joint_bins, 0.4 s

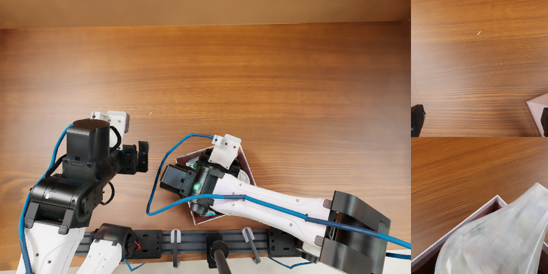R joints 67 99 65 -58 47 89, 227 -27 120, 67 -30 -68, -38 -92 3, 42. L joints -10 50 51 -56 -3 -5, 232 217 200, 57 -6 -82, -9 -100 1, 95. Camera 64 29 787, 30 -1 -95, -1 -100 0

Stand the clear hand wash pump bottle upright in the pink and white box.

128 129 129 126 128 128 212 128 128 128 128 128 128 255
